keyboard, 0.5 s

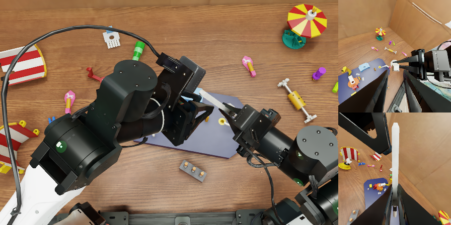R 114 542 197, -68 23 70, 59 -40 70, 9. L 59 487 185, 78 50 37, 58 -38 -72, 32. Camera 886, 0 94 33, 100 0 0

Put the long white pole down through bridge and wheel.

R> x9 L> d14 f7 w5 j1
